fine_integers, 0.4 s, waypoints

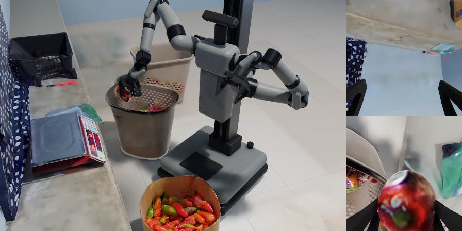R 281 -415 562, 19 -29 -94, 92 -29 28, 57. L 321 244 835, 77 -1 -64, 3 100 1, 89. Base. Camera 1391 903 1594, -62 -54 -56, -66 75 0
28124,-41479,56176,22762,16065,-183,5702,32054,24372,83521,386,22612,-16,8899,0,0,0

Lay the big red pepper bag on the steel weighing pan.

38770,-40327,60819,18358,19640,-707,5112,32054,24372,83521,386,22612,-16,8899,0,0,2
